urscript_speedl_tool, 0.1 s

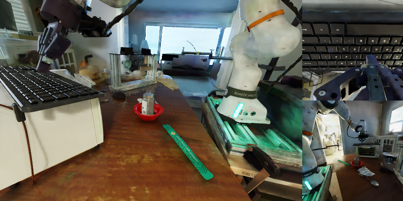R -261 62 304, -27 88 -40, 81 -2 -58, 0. Camera 322, 2 40 91, 100 -6 0

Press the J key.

speedl(in_tool([0.005, 0.000, 0.003, 0.02, 0.03, -0.01]), a=5)
rq_move(255)
